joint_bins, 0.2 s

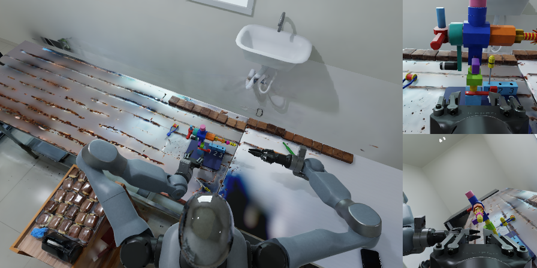R joints -141 -19 84 83 109 -2 -68, 496 -205 198, 24 97 -1, 81 -21 -55, 24. L joints 124 56 -70 -129 -114 -27 -56, 522 55 105, 85 -25 -46, -28 -96 -1, 53. Camera -125 12 1229, 56 2 -83, 7 -100 2

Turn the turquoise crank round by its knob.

128 128 128 128 128 128 128 62 144 129 128 136 143 123 125 132
